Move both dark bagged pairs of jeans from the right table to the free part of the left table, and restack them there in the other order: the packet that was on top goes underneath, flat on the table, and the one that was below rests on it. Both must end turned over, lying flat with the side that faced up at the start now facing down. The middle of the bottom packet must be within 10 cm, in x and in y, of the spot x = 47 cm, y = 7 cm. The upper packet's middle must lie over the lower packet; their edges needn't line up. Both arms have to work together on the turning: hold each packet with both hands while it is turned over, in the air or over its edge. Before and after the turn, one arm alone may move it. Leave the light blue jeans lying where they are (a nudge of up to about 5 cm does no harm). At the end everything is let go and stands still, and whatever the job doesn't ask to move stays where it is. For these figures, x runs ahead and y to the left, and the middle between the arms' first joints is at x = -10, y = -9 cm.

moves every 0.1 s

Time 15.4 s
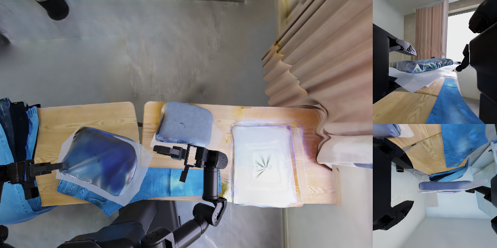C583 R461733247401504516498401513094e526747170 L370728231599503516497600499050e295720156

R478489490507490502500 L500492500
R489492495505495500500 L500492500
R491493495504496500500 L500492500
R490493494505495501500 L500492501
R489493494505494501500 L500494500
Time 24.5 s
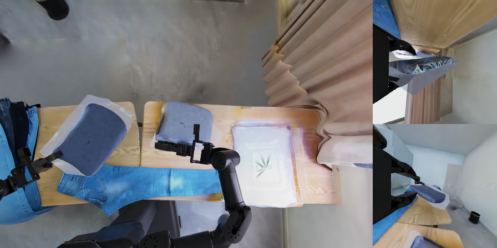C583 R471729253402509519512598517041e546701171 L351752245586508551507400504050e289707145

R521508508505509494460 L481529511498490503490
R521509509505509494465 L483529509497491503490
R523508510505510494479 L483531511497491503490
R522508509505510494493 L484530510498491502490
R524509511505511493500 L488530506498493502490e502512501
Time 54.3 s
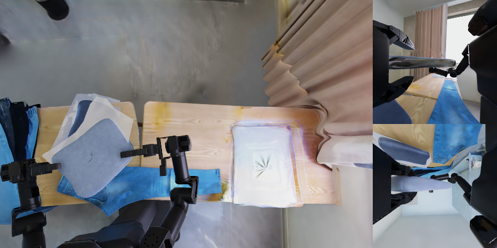C583 R431725241401500485500400501037e498756188 L370725231599501515500600500085e316749160

L468501497500499500512
R491510507500502500490 L470501496500499501505
R482520515500505500490 L468501495
R480522517500505499490 L469500496e491489500
R482520517500505499490e483500506 L472497494499498502500e492494494
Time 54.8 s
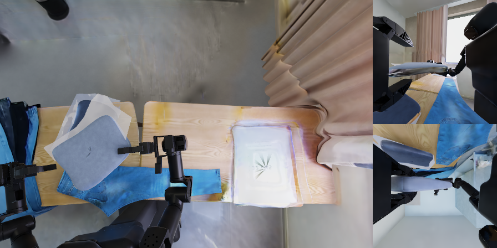C583 R424733246400501490499400500036e490758189 L354725228599502517498600499095e307742158

R480521518500505499490e483499507 L472492489499497503500
R482521517500505499490 L471491488500496504500
R481519517500505500490 L474490487499495505500
R480520519500505500490 L475488484499495505500e486492475
R481520517500505500490 L475486484499495505500e488493476
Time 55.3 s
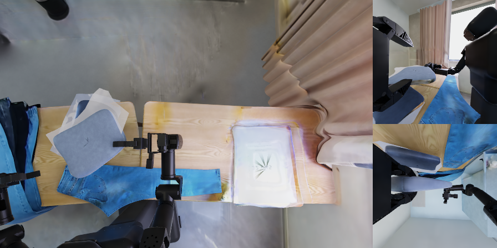C583 R414744254400503499497400501036e480757192 L340720221597510524490600497095e300736149

R481519517500505500490e506495505 L488492491500497502500
R482520519500505500490e512496504 L496498497
R483523519501505498490
R481525519500505498490
R480521518500505500490
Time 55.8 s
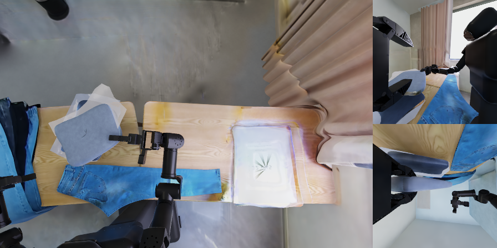C583 R404757263400505508495400501036e479756194 L338718220596511526489599497095e299736146

R482517515500505500490
R483518515500505500490
R482522514501504500490e508499500 Le504506501
R487516508e514499501 Le504506501
R490522500500500497490
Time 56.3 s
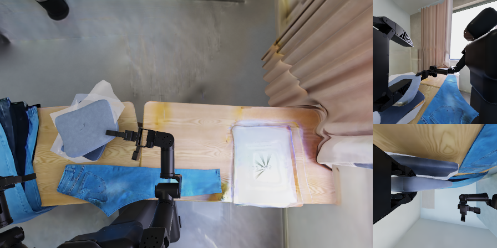C583 R397766270401504516496400501036e479756194 L338718220596511526490599497095e299737146

R490523500
R492519502
R494516500e511495505
R496512501e514494505
R497514498
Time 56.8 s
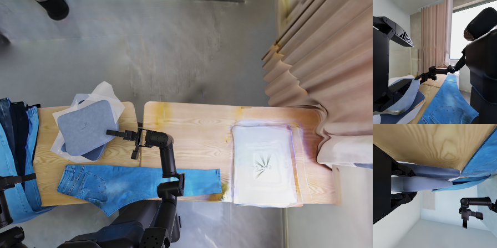C583 R394773270401504517497400501036e482754196 L338718220596511526489599497095e299737146

R496511497
R498509499
R499510500
R499512499e507496503
R500513499e508496503
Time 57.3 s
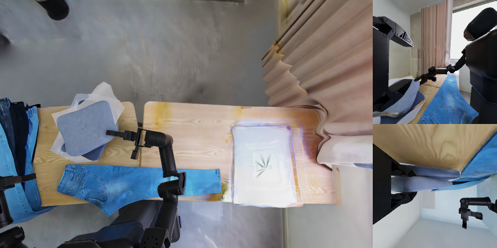C583 R393775270401502516498400501036e483753197 L338718220596511526489599497095e300737146

R500514498500499497490
R500512499500499497490
R500510499500500496490
R501508499500500496490
R501508499
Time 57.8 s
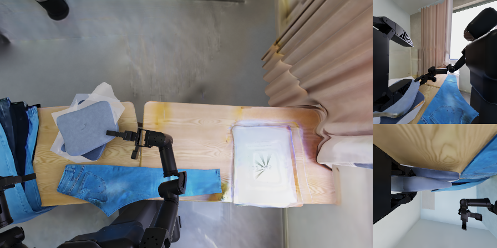C583 R393776270401503516497400501035e484753197 L338718220596511526489599497095e300737146

R501508499
R501508499
R501507499
R501506499
R501504499
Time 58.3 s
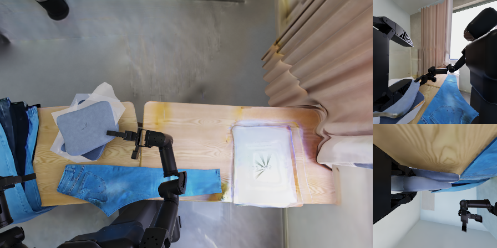C583 R393777270401504516496400501035e484753197 L338718220596511526489599497095e300737146

R501503499
R500502500
hold
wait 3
R500500500500500500540
R500500500500500500540
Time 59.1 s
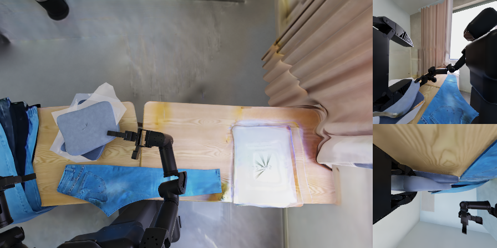C583 R393779270401506516494400501048e484753197 L338718220596511526489599497095e300737146

R500498500500500501540
R500496500500500502529
R500498500500500501515
R500499500500500500508
hold
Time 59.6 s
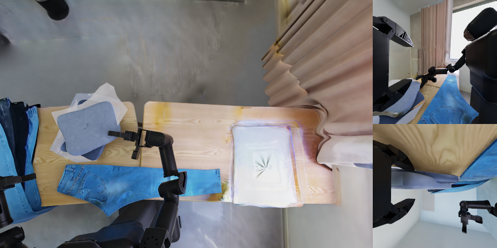C583 R393779270401505516495400501085e485753197 L338718220596511526489599497095e300737146

hold
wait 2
R514499498
R529500496
R537502496
R535502494
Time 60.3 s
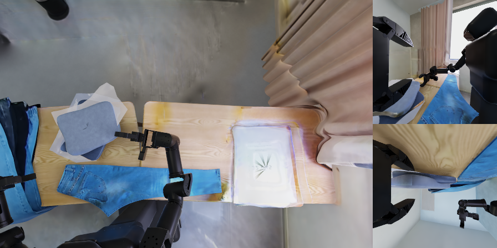C583 R405778268401505516495400501086e491753195 L338718220596511526489599497095e300737146

R534498494
R535495494
R534485495499500497500e530494492
R533478495499500495500e532492491
R531476494500500493500
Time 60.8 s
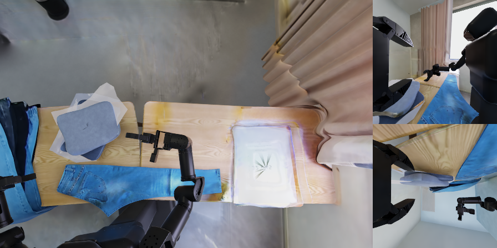C583 R422770266402510516491400502086e504751191 L338718220596511526489599497095e300737146

R530474493499500494500
R518484497500500497500
R505497499
R498503498
R499502498
R499502498e503498500
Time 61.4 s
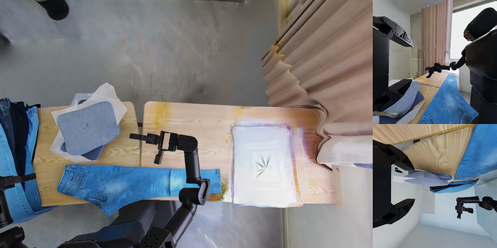C583 R428764265402513516487401502086e510749189 L338718220596511526489599497095e300737146

R499502499
R499502499
hold
hold
hold
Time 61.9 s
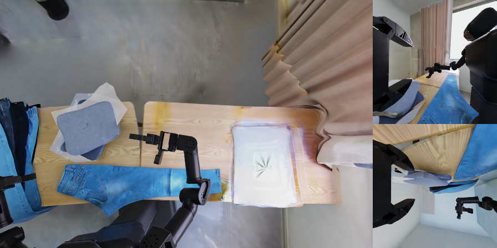C583 R428765265402514516487401502086e510749189 L338718220596511526489599497095e300737146

hold
hold
hold
hold
hold
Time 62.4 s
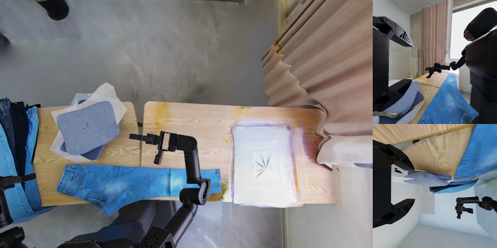C583 R428765265402514516487401502086e510749189 L338718220596511526489599497095e300737146

hold
hold
hold
hold
hold
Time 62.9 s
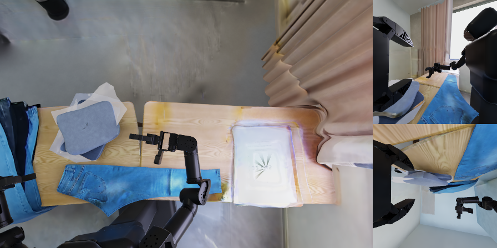C583 R428765264402514516487401502086e510749189 L338718220596511526489599497095e300737146

done
